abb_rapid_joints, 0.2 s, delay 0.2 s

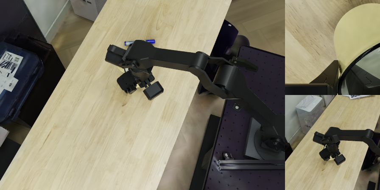R joints -6 143 118 -65 12 -58, 472 -89 93, -3 -20 -98, 78 -61 11, 5. Camera 335 333 1057, 12 -35 -93, -95 -32 0
MoveAbsJ [-6.4,143.3,118.2,-64.9,11.6,-58.0], vmax, fine, tool0;
g_MoveTo 5.0;

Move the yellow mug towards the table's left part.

MoveAbsJ [-4.1,140.3,115.7,-65.0,3.8,-17.4], vmax, fine, tool0;
g_MoveTo 0.0;
